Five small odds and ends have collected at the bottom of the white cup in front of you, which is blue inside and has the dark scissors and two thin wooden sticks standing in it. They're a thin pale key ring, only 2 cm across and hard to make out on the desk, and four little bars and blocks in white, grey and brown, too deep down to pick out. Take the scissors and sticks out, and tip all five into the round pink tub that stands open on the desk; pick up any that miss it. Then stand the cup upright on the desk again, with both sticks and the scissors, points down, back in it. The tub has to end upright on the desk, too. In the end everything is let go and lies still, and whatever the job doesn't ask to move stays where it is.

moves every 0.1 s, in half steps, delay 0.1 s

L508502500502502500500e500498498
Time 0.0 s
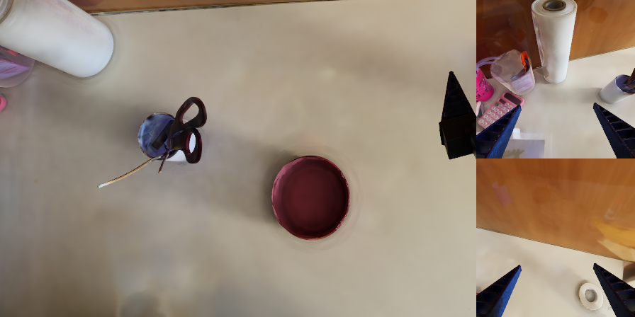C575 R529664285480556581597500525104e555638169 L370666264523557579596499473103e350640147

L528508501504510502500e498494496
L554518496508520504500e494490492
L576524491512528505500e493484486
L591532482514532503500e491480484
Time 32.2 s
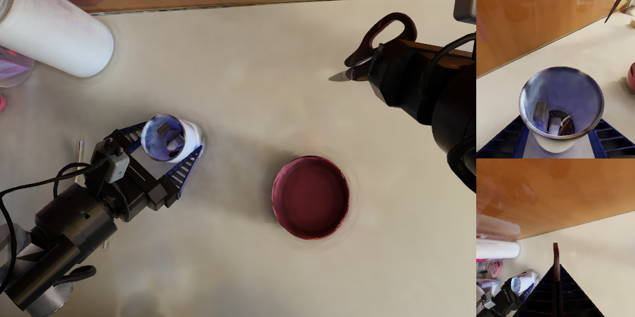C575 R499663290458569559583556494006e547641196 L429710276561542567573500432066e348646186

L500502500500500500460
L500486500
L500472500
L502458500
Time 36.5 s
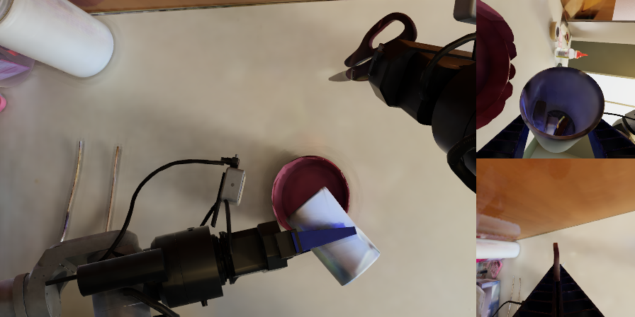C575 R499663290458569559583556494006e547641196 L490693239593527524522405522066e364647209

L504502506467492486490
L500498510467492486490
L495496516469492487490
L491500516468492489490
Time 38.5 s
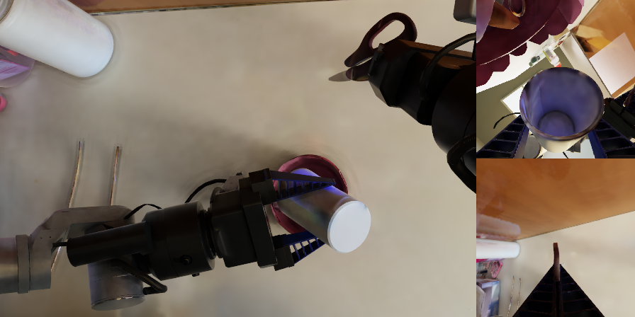C575 R499663290458569559583556494006e547641196 L486690249595518525489445582066e368637224

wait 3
L498500502504502502490
L496496502510502504490
L494490502520504507490
L494484502526506509490
L492482504531508513490
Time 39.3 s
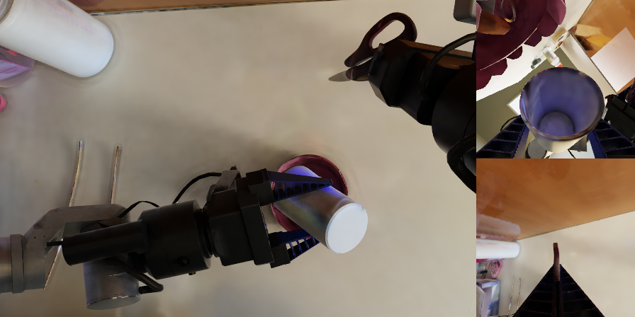C575 R499663290458569559583556494006e547641196 L485689249595520524495434575066e366636224

L492480506533508514490
L490482506531508513490
L488486507531508513490
L481490513533508514490
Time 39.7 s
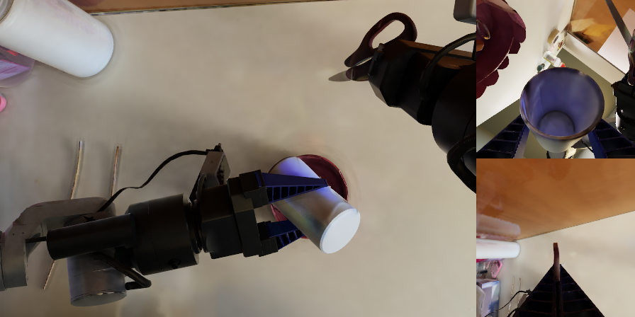C575 R499663290458569559583556494006e547641196 L482686251594524524507418556066e361633223

L477494517533506514490
L473498521533506516490
L473500521533506514490
L471502523533506514490
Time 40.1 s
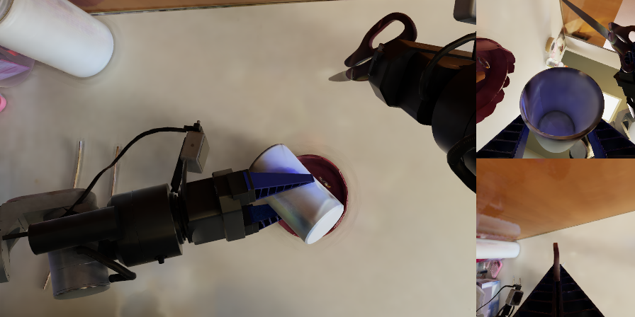C575 R499663290458569559583556494006e547641196 L477685255592528526518407533066e357631222

L471502521533506516490
L471502523533506516490
L473500523533506514490
L471502523533506514490
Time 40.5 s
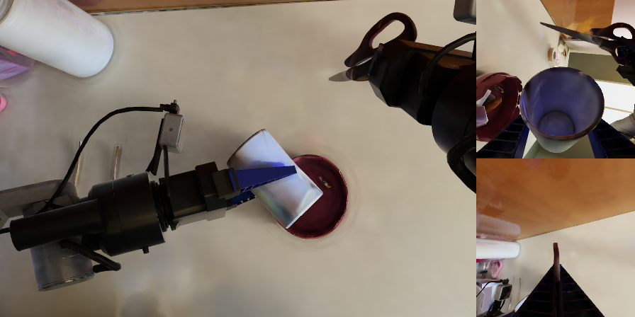C575 R499663290458569559583556494006e547641196 L471686260590531530530405508066e354629221

L471502521533506514490
L471502523533506516490
L471502523533506516490
L471500523533506514490
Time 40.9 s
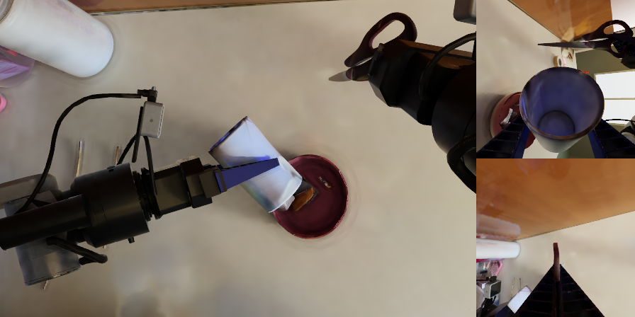C575 R499663290458569559583556494006e547641196 L464687264588533533540410483066e350628219

L471502521531506513490
L471502523533506516490
L469504525533506516490
L467510521531504517490
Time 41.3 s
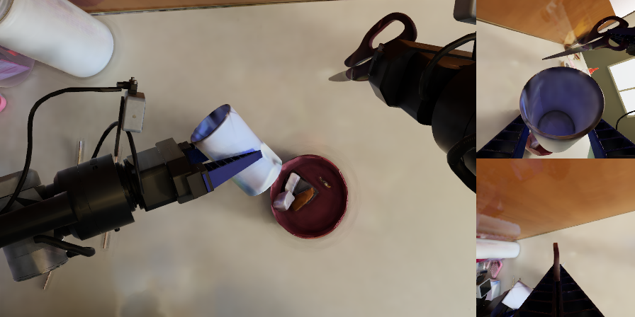C575 R499663290458569559583556494006e547641196 L458687269586534537548422460066e348627216

L463514518531502519490
L459520510527500521490
L458526508527498523490
L458528508527498523490
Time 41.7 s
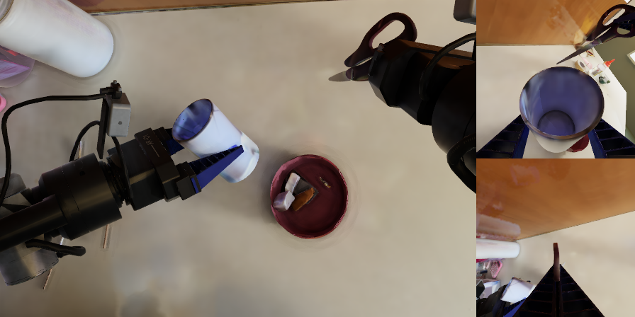C575 R499663290458569559583556494006e547641196 L450692272580539545559442444066e345630210

L460526508527498523490
L460526508527498523490
L460526506525498523490
L458528506525496523490
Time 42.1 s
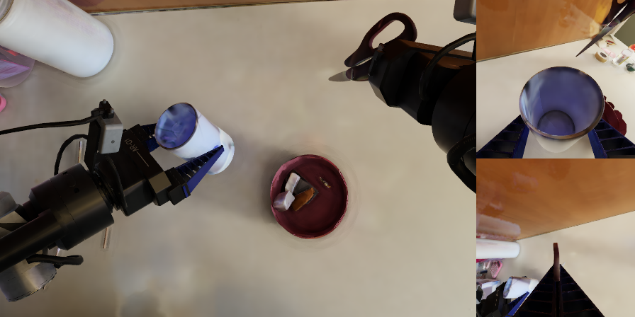C575 R499663290458569559583556494006e547641196 L441698274572543554568467435066e343636200

L460526508527496523490
L464528506525498521490
L468524505519498517490
L474520503513498513490
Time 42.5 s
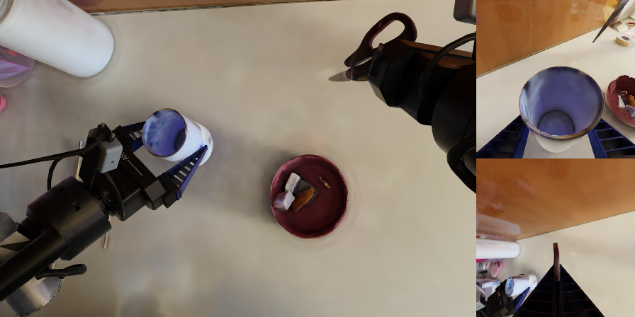C575 R499663290458569559583556494006e547641196 L433703275565543563573490432066e344641191

L484518503510498508490
L492518504508498506490
L494516502506500504490
L494512502
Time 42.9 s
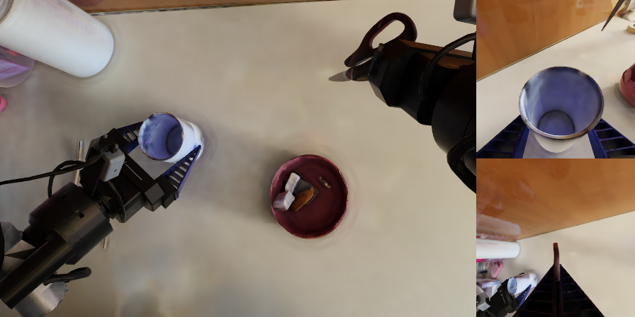C575 R499663290458569559583556494006e547641196 L430706275562543566574498432066e346644187

L494510502502500502490
L500506500
L502506500
L502508500
